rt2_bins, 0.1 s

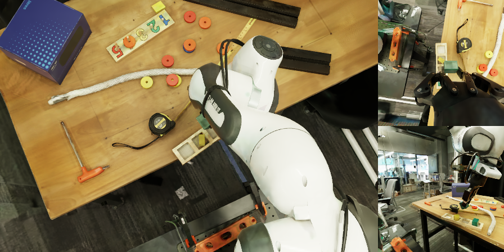R 432 -40 100, -7 39 -92, 98 20 1, 39. Camera 178 119 1277, 21 -9 -97, -39 -92 0

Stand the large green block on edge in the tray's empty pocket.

0 125 123 125 137 130 128 255
